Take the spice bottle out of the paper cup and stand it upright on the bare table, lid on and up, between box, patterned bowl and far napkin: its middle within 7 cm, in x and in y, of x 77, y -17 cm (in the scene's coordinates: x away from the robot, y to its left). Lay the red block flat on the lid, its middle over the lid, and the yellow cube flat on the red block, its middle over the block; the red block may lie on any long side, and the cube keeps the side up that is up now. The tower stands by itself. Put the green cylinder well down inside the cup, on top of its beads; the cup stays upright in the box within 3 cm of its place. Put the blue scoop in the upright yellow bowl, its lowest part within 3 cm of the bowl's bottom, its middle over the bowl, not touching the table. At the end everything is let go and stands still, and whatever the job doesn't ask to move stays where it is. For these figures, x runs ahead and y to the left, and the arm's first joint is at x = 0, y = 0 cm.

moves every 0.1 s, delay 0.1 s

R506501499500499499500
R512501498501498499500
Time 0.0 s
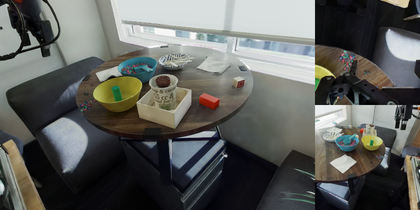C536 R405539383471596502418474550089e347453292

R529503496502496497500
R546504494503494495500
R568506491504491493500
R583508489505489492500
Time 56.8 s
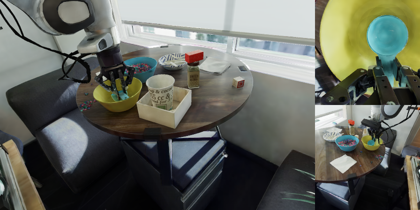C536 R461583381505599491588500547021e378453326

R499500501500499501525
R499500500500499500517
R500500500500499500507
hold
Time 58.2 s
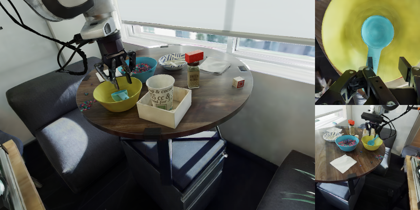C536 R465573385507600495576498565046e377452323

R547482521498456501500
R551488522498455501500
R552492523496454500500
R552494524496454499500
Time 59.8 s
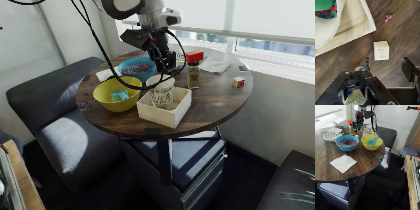C536 R500578404511599508440500580055e395467348

R505504504501495500500
R505500504
R504498504
R504498504
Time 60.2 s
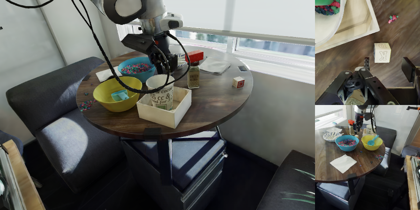C536 R500580404510599508436500576055e396468348

R504498504
R503498504
R503499503
R502500502
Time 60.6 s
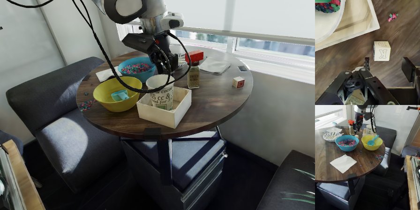C536 R501579405510599509435500576055e397468348

hold
hold
hold
hold
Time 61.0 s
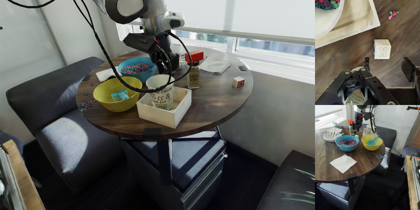C536 R501579405511599509435500576055e397468348

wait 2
R499504499
R499509499
R500520499
R500529500
R502531500
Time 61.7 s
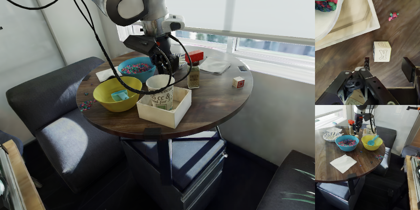C536 R501582405509599509435499576055e398469349

R503530500
R503522500
R503514500
R502506501
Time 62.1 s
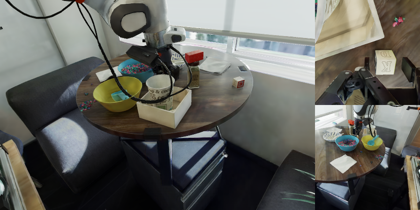C536 R501591405509599509435499576055e400472352

R502502501
R502500501
R502500501
R502500500500500498460
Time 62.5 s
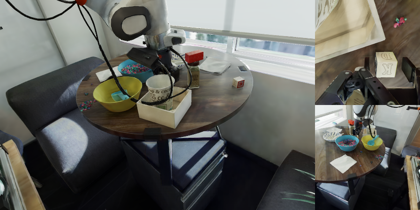C536 R501592405509599509435499576055e401473352

R502500500500500498460
R501501500500500498460
R500501499500500499460
R499502499500500499468
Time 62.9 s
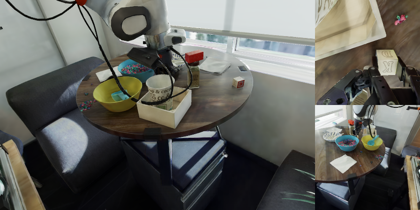C536 R502592406510599509435500576031e401473352

R498502498500500500471
R498502498500500500471
R498502498500500500471
R498502498
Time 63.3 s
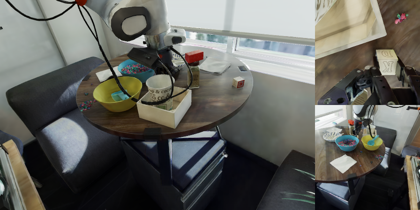C536 R502592406511599509435500576029e401473352

R497502498
R497502498
R497502498
R497502498
R497502498
R497496498
R497490498
R497474498499502500490
R498457498499503500490
R499433497499506501490
R499415497499508502490
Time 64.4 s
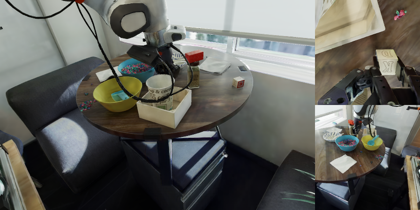C536 R503587406512599510436500576029e400471351

R504405497498510502490
R508403497498512501490
R517414498497513501490
R525425500497514501490
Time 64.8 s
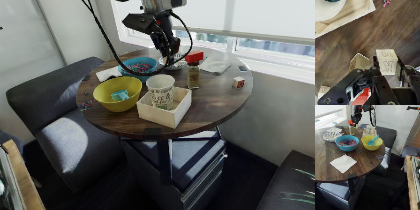C536 R505562407512599511442498581029e396466345

R537449502496514501490
R547469503496513501490
R552489504496512501490
R552502506496512501490
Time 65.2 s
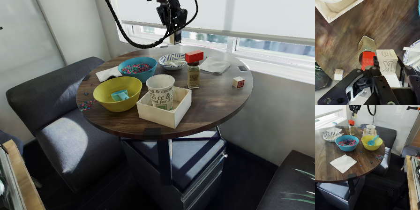C536 R513546407513599510451498587029e398467345

R543509507496510501490
R535510509497509501490
R522506509498507501490
R513503507498505502490
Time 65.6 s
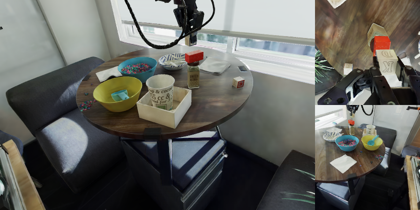C536 R525550407514599507458499591029e407477350

R506498505498504502490
R502494504499503502490
R500492503499503502490
R498492502499502502490
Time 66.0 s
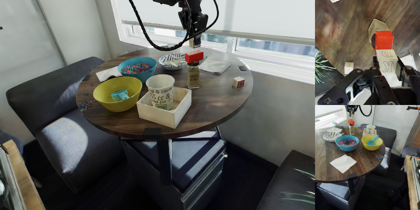C536 R528552408514599506460500592029e410481352

R498493502499502502490
R498494502499502502490
R498495502
R500497501
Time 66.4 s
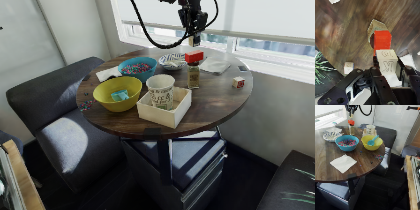C536 R527550409513599506461499592029e410481352

hold
hold
hold
hold
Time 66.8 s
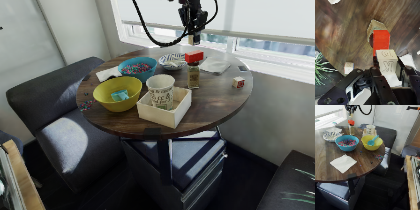C536 R528550409512599505462500592029e411482353

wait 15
R499502499
R499504499
R499510499
R499515499
R500519500
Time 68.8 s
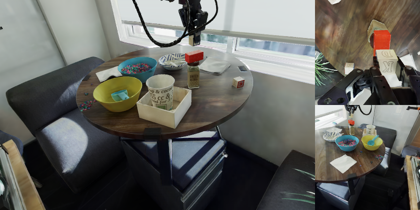C536 R528550409512599505462500592029e411482353

R501521501500501499490
R502519502
R503516502
R504512502
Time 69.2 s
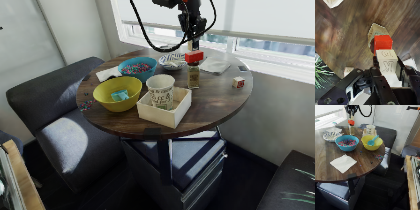C536 R527555409511599505462500592029e411482353

R505509502
R505507502
R505506502
R505506502
R505506502
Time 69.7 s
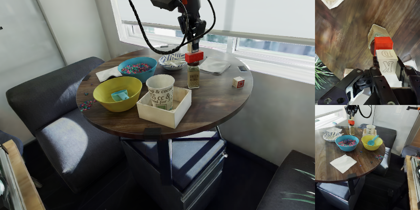C536 R527556408511599504462500593029e411482353

R504505502
R502504502
R501502502500500500526
R500500501500500501526
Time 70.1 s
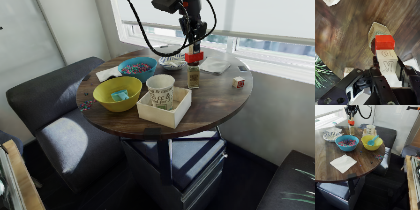C536 R528557409513599505462500593029e411483354

R500500500500500501526
R500500500500500501518
R500499500500500500509
hold
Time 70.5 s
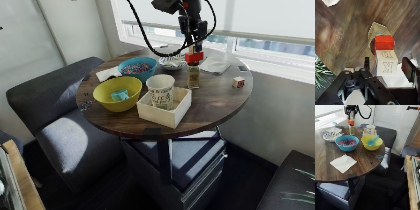C536 R528557409513599505462500593055e411483354

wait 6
R500494500
R500489500
R500475499
R498463498
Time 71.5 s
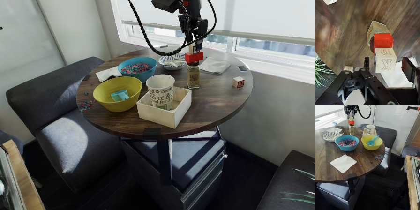C536 R528556410513599505462500593055e411483354

R489452492
R480445487
R471451481
R463460477
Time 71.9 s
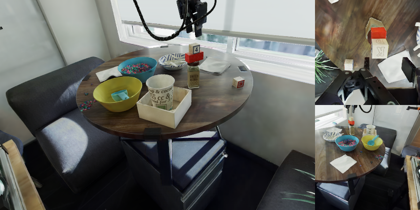C536 R527543410514599507462499593055e409480352

R460473477
R460484477498500502500
R466492480498500503500
R473497482
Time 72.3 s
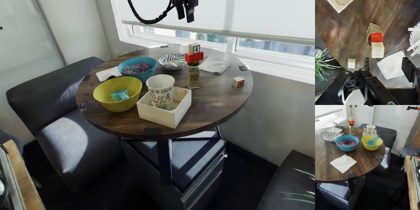C536 R519532406514599507462499593055e403472348

R482501485
R487504488
R491504490
R492504492
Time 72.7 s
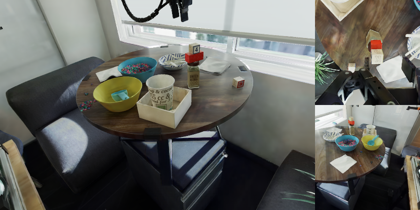C536 R515531404512599507462498593055e400468345

R494503492
R494502492
R495501494
R497500496
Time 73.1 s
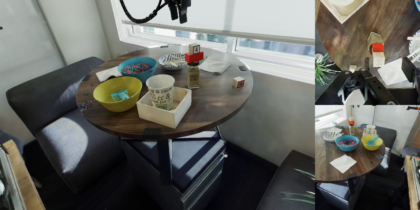C536 R514532403511599505462499593055e399468345

hold
hold
hold
R502501501
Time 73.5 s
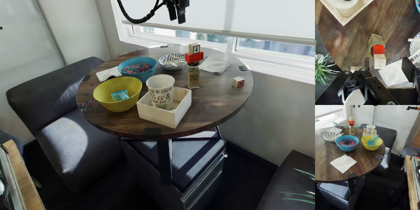C536 R513532402512599505462500593055e398466344

R502500501
R501500501
hold
hold
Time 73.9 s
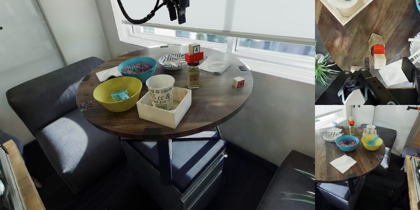C536 R513532402512599505462500593055e398466344

hold
hold
hold
hold
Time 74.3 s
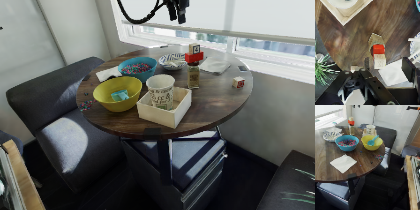C536 R513532402512599505462500593055e398466344

hold
hold
hold
hold
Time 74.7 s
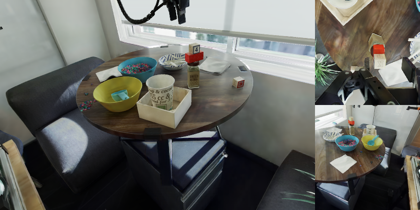C536 R513532402512599505462500593055e398466344

hold
hold
hold
hold
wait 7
done
